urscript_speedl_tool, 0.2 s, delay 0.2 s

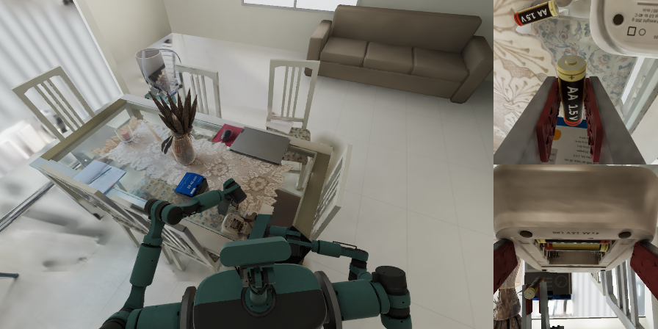R -51 1078 497, -83 44 33, -37 0 -93, 71. L -137 1022 593, -14 97 19, -34 14 -93, 14. Camera 1130, -2 76 65, 100 3 0

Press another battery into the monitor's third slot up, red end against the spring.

speedl(in_tool([0.000, 0.000, 0.000, 0.00, 0.00, 0.00]), a=5) # right
rq_move(45) # right
speedl(in_tool([0.038, 0.042, -0.005, -0.21, -0.01, -1.03]), a=5) # left
rq_move(255) # left
